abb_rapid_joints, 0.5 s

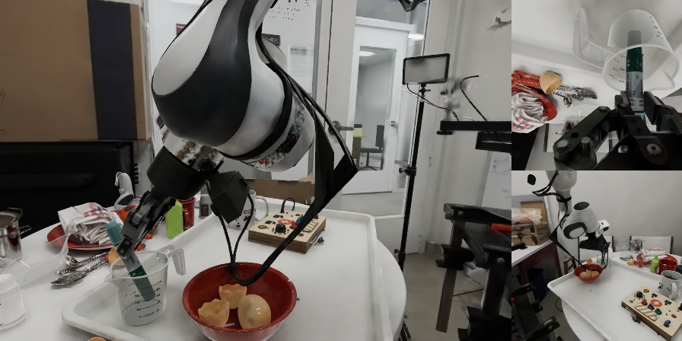R joints 3 52 20 -111 34 200 -45, 676 195 118, 54 19 -82, -34 94 -1, 20. Camera 344 485 306, 39 -90 -18, -92 -40 2
MoveAbsJ [3.1,51.9,19.6,-111.5,33.8,200.3,-45.5], vmax, fine, tool0;
g_MoveTo 19.9;

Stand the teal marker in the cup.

MoveAbsJ [3.0,52.3,19.8,-111.0,33.7,200.5,-45.5], vmax, fine, tool0;
g_MoveTo 4.0;
